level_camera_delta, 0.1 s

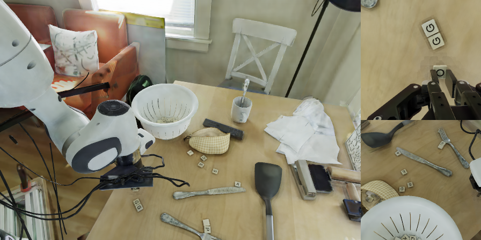R -159 649 363, -1 100 0, -100 -1 -9, 17. Camera 686, -1 69 72, 100 1 0

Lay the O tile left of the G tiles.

R488507487500449498483
